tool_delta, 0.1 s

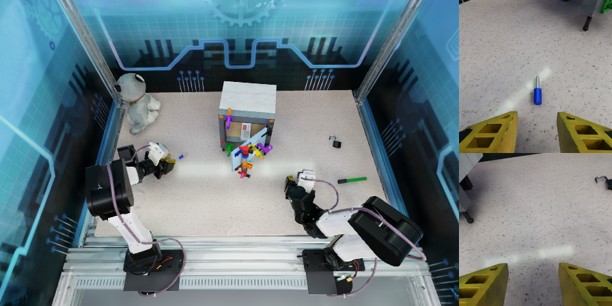R 245 925 432, 9 40 91, 99 8 -13, 39. L -251 938 534, 64 47 61, 68 1 -73, 31. Camera 984, -1 86 51, 100 1 0

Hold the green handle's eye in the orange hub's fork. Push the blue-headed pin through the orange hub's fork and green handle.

R502540506465501510501 L499501500500499499501
